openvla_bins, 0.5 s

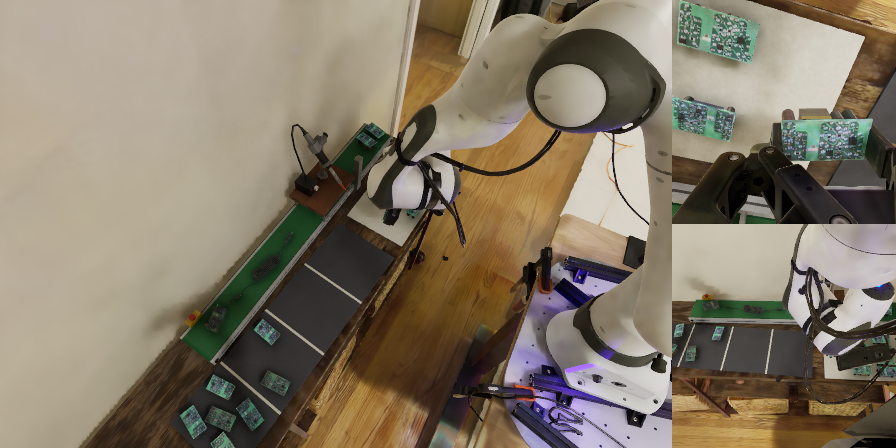R 150 -31 1075, -14 46 87, -33 81 -48, 61. Camera 993, 0 -51 -86

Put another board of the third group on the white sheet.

155 97 152 128 148 160 61
